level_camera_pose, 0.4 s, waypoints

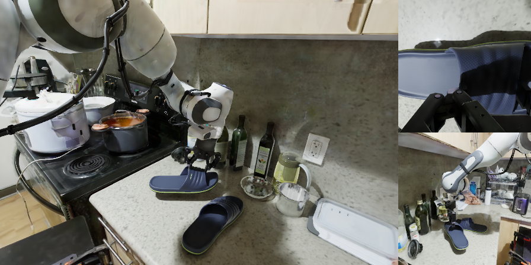R 7 461 654, -23 97 -1, 97 23 6, 58. Camera 559, 1 41 91, 100 -3 0
R502615413477597499597523506058

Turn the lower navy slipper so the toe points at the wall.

R500615413478597496596523518018
